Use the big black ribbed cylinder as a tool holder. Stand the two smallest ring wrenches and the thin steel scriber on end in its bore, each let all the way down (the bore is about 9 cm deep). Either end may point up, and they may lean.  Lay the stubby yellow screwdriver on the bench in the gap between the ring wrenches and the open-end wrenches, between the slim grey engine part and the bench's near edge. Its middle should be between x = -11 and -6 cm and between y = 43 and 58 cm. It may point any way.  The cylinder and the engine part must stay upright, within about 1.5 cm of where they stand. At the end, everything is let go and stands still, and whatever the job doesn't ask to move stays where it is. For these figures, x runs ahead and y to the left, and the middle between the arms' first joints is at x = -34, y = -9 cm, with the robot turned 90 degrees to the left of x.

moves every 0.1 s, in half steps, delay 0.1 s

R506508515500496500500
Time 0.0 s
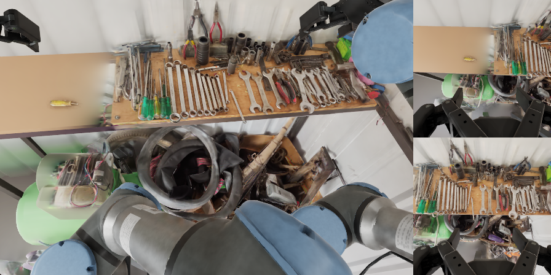C558 R565585375492587549599501515088 L411586351492587548598499517087

R513518532500492500500
R529540569499482498500
R539556595498474497500
R550572614497464495500
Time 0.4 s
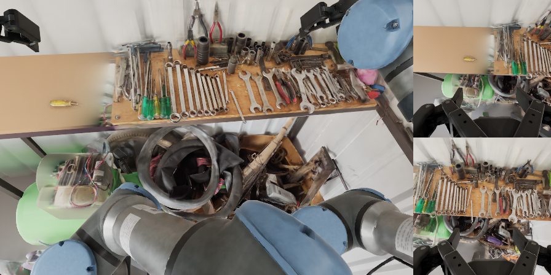C558 R568589382489587548597500523088 L411586351492587548598499517087

R549578617497460495500
R551580616498454497486
R549582617498450497486
R550584614497446495473
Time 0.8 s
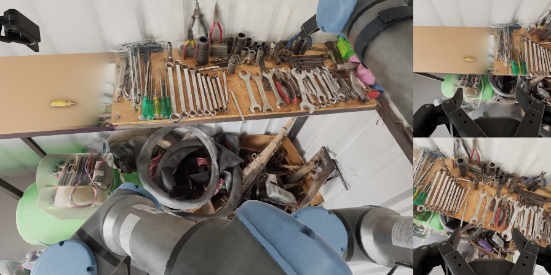C558 R576603403479588542588498547080 L411586351492587548598499517087

R549586612497444495485
R549590608497442495471
R548594606497440495484
R547598605496438493471
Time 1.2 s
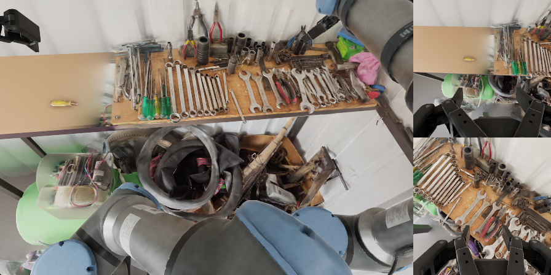C558 R585619424469590531566497575050 L411586351492587548598499517087

R546598603496438493484
R545602601496436493474
R544602599496436493487
R543608598494436494483
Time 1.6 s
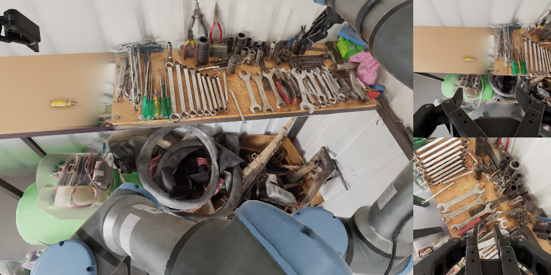C558 R593637442464592515531496595022 L411586351492587548598499517087

R543608595494436494494
R542614591495438496500
R540616588497440495500
R532618578497452495500
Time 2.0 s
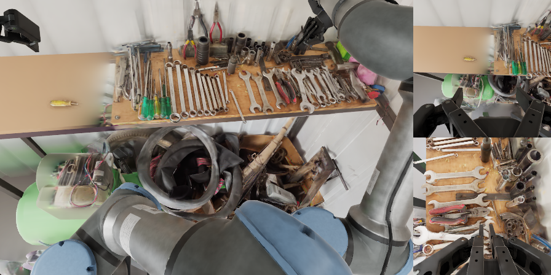C558 R600657460464593498491499600011 L411586351492587548598499517087

R527616574498462497500
R515590551499480498500
R510564534500492500500
R503528510
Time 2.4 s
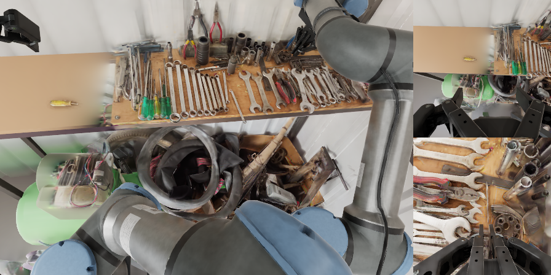C558 R605675472467594489470500595011 L411586351492587548598499517087

R501512506
hold
hold
R497506499502500495500
R492510498503500489500
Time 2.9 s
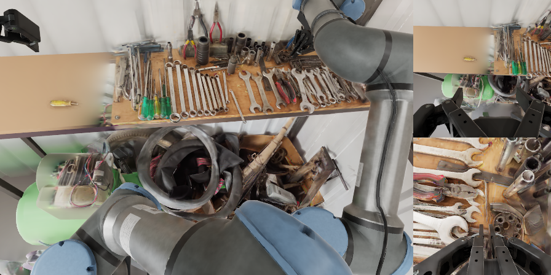C558 R605678473468594490470500595011 L411586351492587548598499517087

R481524495506498478500
R472532495510496472500
R477540496508496477500
R488538500504498486500
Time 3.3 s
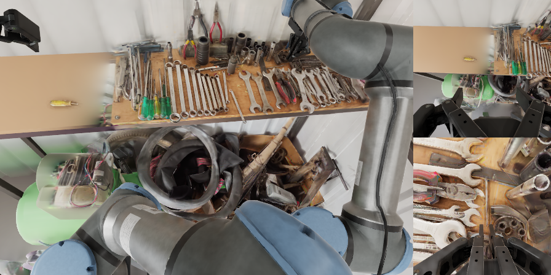C558 R602683472480598493469500595011 L411586351492587548598499517087

R498528501
R499524498
R499512498
R499506498
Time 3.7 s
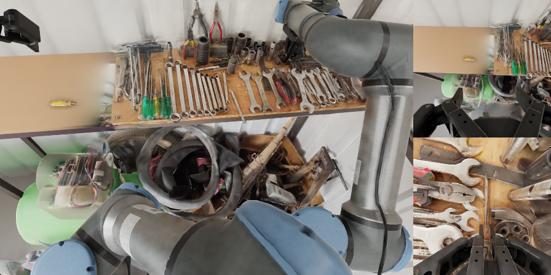C558 R601687472484599494468500595011 L411586351492587548598499517087

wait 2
R500504500
R499506498
R500506500
R500504500
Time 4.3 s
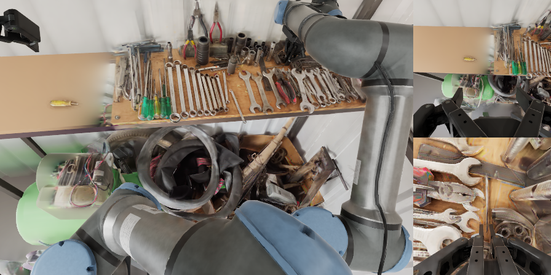C558 R601688472484599494468501595011 L411586351492587548598499517087

R501504502
R500504500
R500506500
R500506500
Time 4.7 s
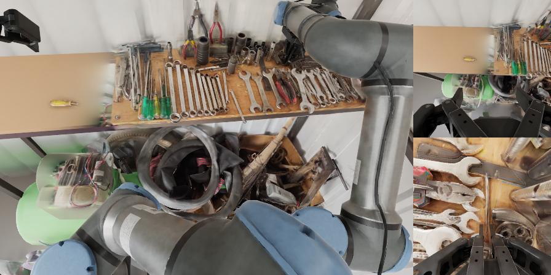C558 R601689472484599494468501595011 L411586351492587548598499517087

R501504502
R500506500
R500506500
R500506500
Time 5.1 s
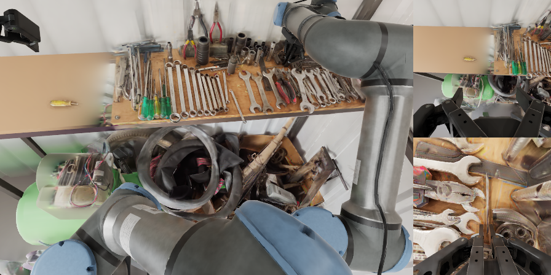C558 R601690472484599494468501595011 L411586351492587548598499517087

R500506500
R500500500
hold
R499498498
hold
R499498498500500500490
R499498498500500500490
R499498498500500500491
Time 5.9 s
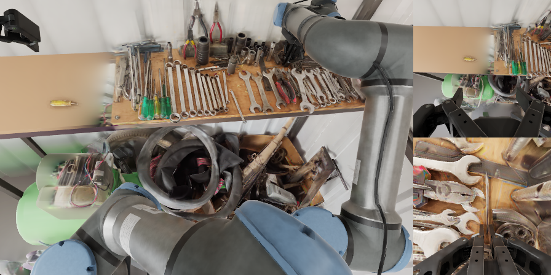C558 R601690472484599494468500595007 L411586351492587548598499517087

hold
hold
hold
R502480499
R503460496
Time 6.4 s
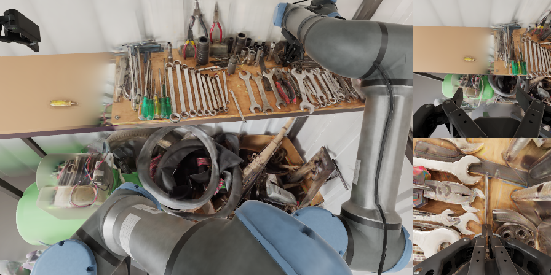C558 R600690472484599494468500595004 L411586351492587548598499517087

R502414495502498499497
R500380496505496497497
R485356506519484489497
R469354517533472482497
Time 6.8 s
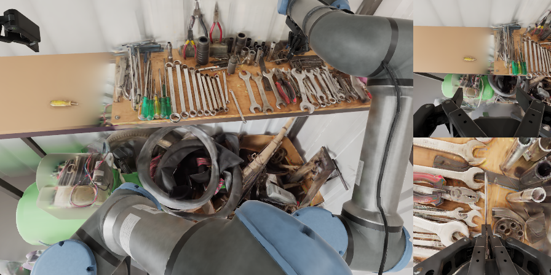C558 R600675471485599495466499594004 L411586351492587548598499517087

R445360524547462474497
R433364523551458472497
R413378521554456470497
R403382519553454468497
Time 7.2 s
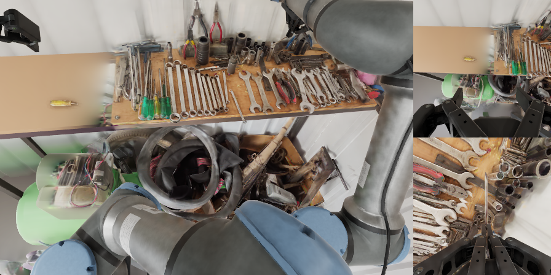C558 R590650474499598521444482581004 L411586351492587548598499517087

R389398514555454467497
R383404512555452467497
R372420505556452469497
R367426503554454470497
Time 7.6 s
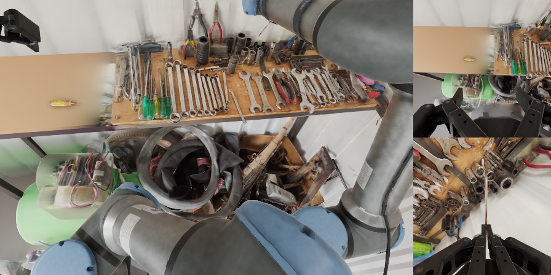C558 R570632477507584554419472552004 L411586351492587548598499517087

R358442496554456470497
R357452495551456469497
R353472490551456469497
R352482488551456469497
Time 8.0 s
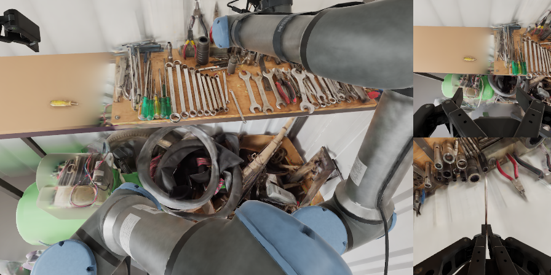C558 R545622477501560580404478518004 L411586351492587548598499517087

R351510487550458470497
R353522486548458471497
R368548489543462474497
R380562489540466478497
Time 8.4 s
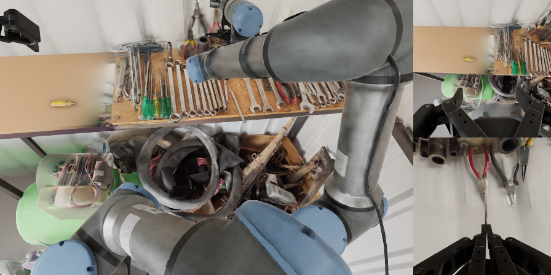C558 R518624474486533593401495487004 L411586351492587548598499517087

R423562497524480486497
R454548503512490493497
R487522505
R492510502
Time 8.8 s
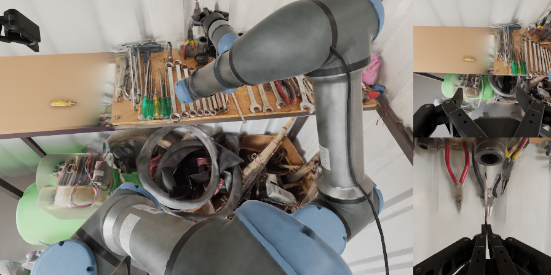C558 R505634474477521595403506475003 L411586351492587548598499517087

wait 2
R498506501
R498514501
R497536499499500503497
R499552498
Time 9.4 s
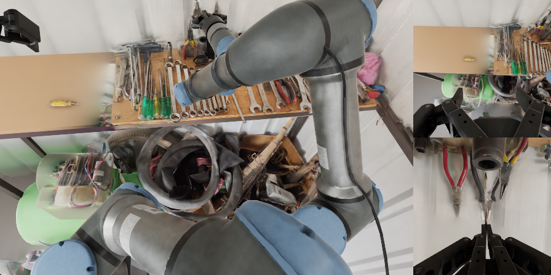C558 R504636474476521595403506475003 L411586351492587548598499517087

R498566497
R498570497499500503497
R496570497
R497570499498500505497
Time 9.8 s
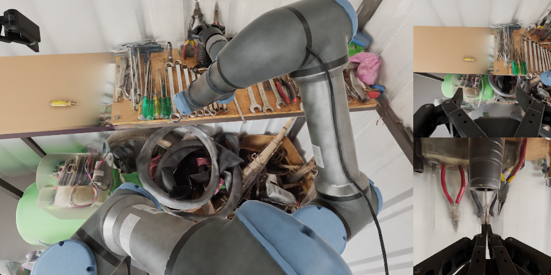C558 R504648474476521595403505475003 L411586351492587548598499517087

R497558499
R499548498
R500528500
R500516500
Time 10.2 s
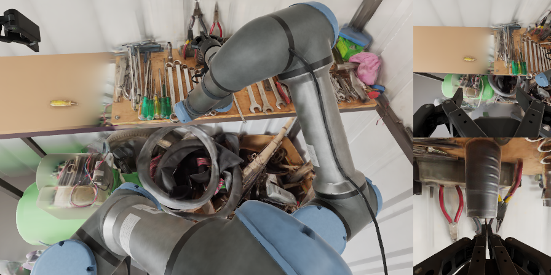C558 R504658473476521595403503475003 L411586351492587548598499517087

R500504500500500500514
R500502500500500500513
R500500500500500500513
hold
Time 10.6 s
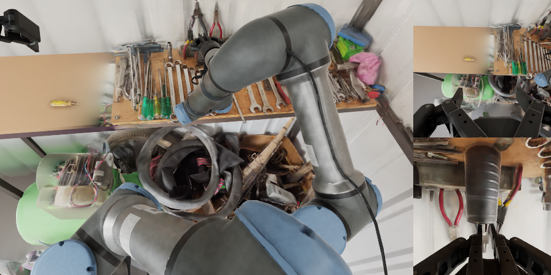C558 R504659473476521595403503475016 L411586351492587548598499517087

hold
hold
R505494484
R510488465
R527476421
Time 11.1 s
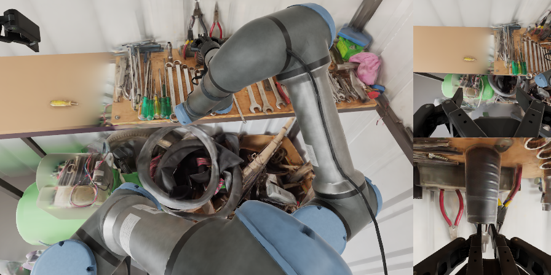C558 R504659472476521595403503475017 L411586351492587548598499517087

R540470391
R553472372496518525500
R555478376489536550500
R553488390482554571500
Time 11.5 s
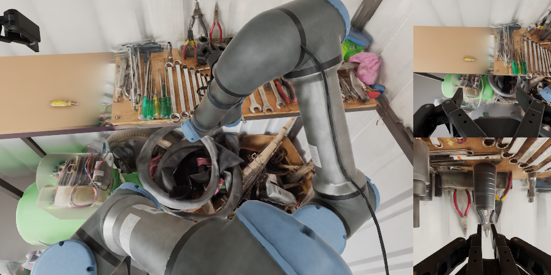C558 R511655453480521596402494480017 L411586351492587548598499517087

R550492401480556575500
R546498415479560578500
R545502420480558580500
R542504427482560579500
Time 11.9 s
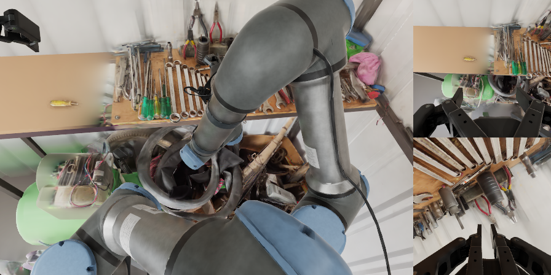C558 R520654435503530595416450518017 L411586351492587548598499517087

R541508429482558579500
R538510433479560578500
R539512435480560580500
R536514437480560580500
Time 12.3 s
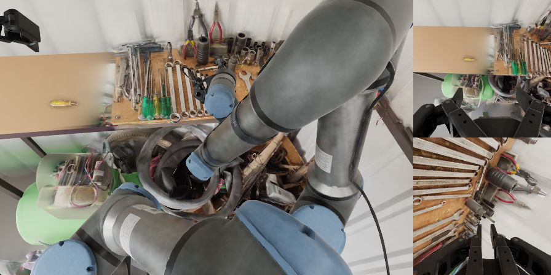C558 R527656422519547586461423550017 L411586351492587548598499517087

R535518439480560580500
R534522442479558578500
R535524444479558578500
R533528445479558578500
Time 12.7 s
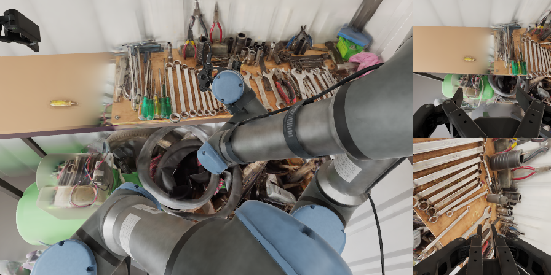C558 R533660411520568571523426564017 L411586351492587548598499517087

R533530448480560580500
R532538450479560578500
R531542453479560578500
R530552458480556575500
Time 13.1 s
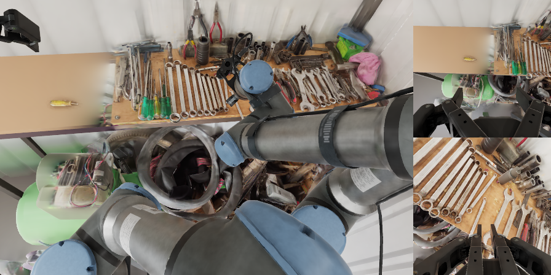C558 R539666402506583556575459552017 L411586351492587548598499517087

R529558461482554574500
R524556473488536548500
R518546483492522527500
R509526495497506506500
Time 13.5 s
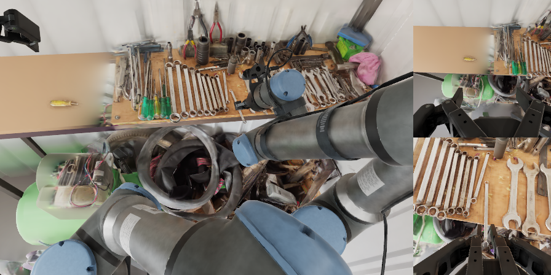C558 R544675396487587548596498529017 L411586351492587548598499517087

R505512497
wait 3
R498506505
R497512511
R494530522503502501500
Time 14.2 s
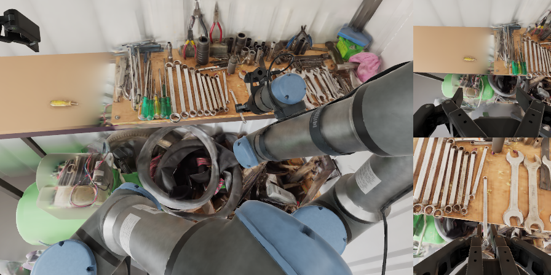C558 R544678396486587547596500527017 L411586351492587548598499517087

R492542527
R496548521
R498540513
R501528502
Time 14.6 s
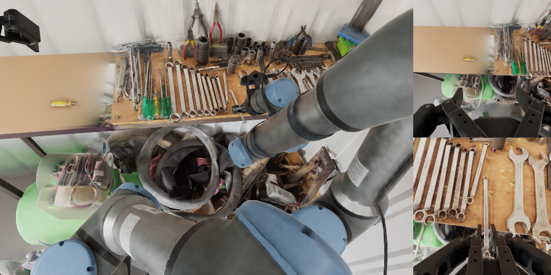C558 R543685400486586549596500527017 L411586351492587548598499517087

R500520500
R500508500500500500484
R500502500497500499484
R500498500500500500485
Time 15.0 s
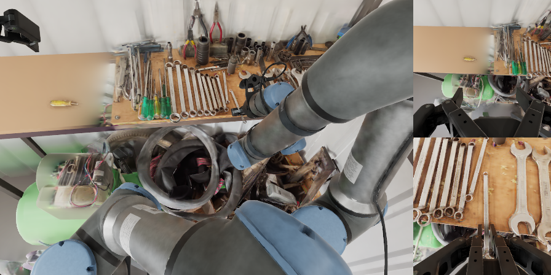C558 R543689400486586548596500527011 L411586351492587548598499517087

R500498500500500500493
R500500500500500500493
R500500500497500499493
hold
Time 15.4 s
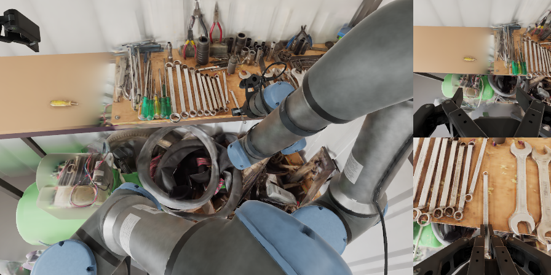C558 R543689400487587548596500527007 L411586351492587548598499517087

hold
hold
hold
R500482500
R500464500
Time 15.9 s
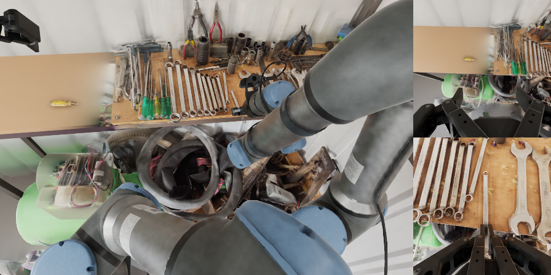C558 R543688400487587548596500527007 L411586351492587548598499517087

R511422503500488488493
R521394504501474477493
R535372522501452456493
R541374532498440444493
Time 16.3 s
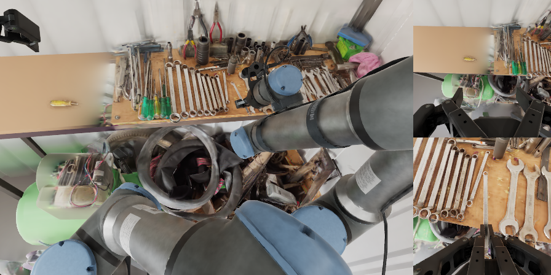C558 R546674400490588546593491537007 L411586351492587548598499517087

R536380553498430435493
R528388558498430435493
R509396575498430435493
R499400581498430435493
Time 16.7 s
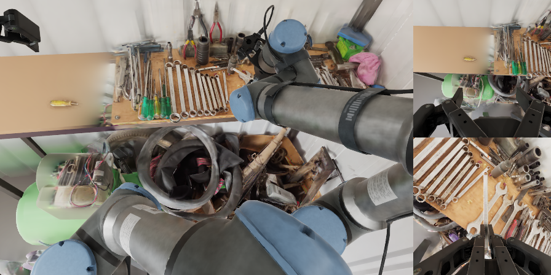C558 R551655408504589545565464567007 L411586351492587548598499517087

R480406591498430435493
R470412594496430436493
R450418603496430436493
R442424605496430436493
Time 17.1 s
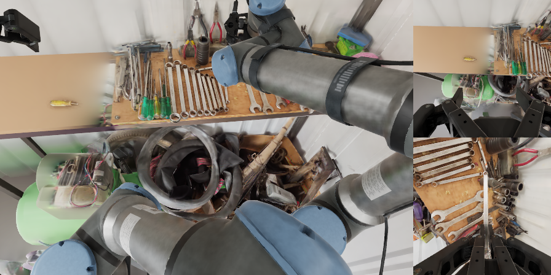C558 R548635426521584550505448585007 L411586351492587548598499517087

R424438606498430435493
R419446605499432436493
R405462605498434439493
R401468605498434439493
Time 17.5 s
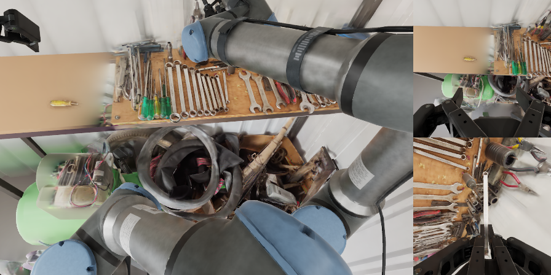C558 R535624445529574560449459575007 L411586351492587548598499517087

R394488602497436440493
R393500600499436441493
R401526594499444448493
R413540590499450453493
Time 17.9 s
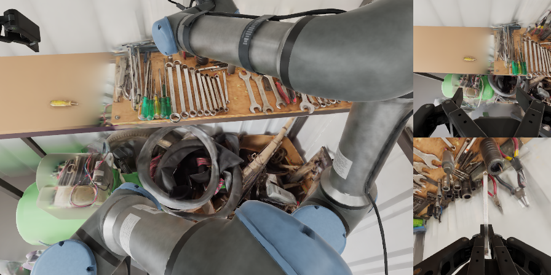C558 R516621464528564572413486547007 L411586351492587548598499517087

R449546565499472473493
R479540544499488489493
R500524516
R500510509
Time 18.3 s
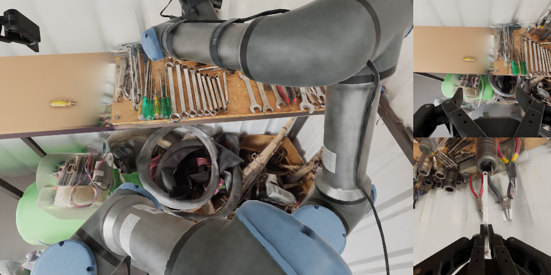C558 R508628475525560576405500531007 L411586351492587548598499517087

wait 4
R500510500
R498518501
R498524501
R500524500
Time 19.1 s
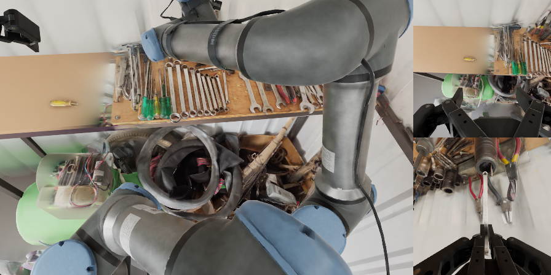C558 R508630476525560576405500531007 L411586351492587548598499517087

R501524497
R501524497
R499524498
R499524498
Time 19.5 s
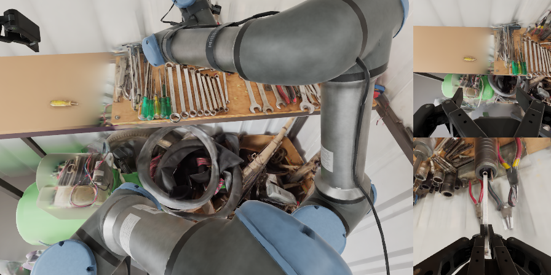C558 R508634476525560576405500531007 L411586351492587548598499517087

R499524498
R499526498
R499524498
R498524497
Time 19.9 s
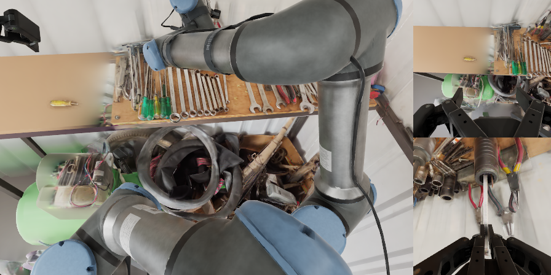C558 R508638476525560576405500531007 L411586351492587548598499517087

R498524497
R498524497
R499524498
R499524498
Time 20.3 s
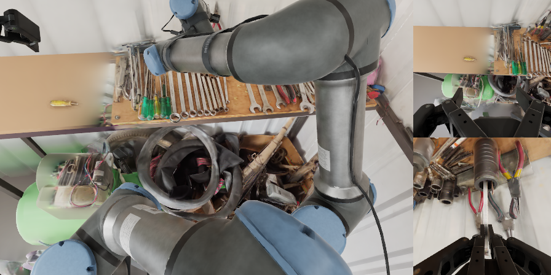C558 R508642476525560576405500531007 L411586351492587548598499517087

R499524498
R498524497
R498524497
R498524497
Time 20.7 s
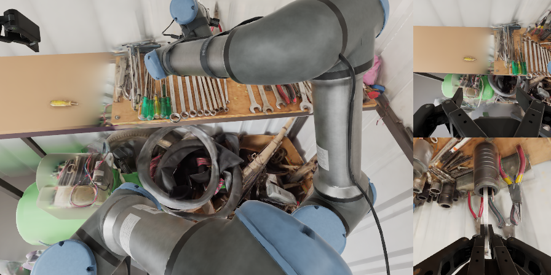C558 R508646475525560576405500531007 L411586351492587548598499517087

R499524498
R499524498
R499524498
R500524496
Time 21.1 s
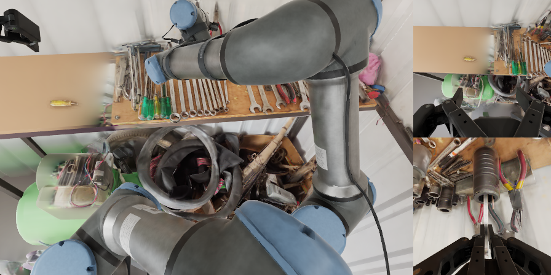C558 R507650475525560576405500531007 L411586351492587548598499517087

R498524497
R498524497
R499516498500500500514
R501508497500500500508
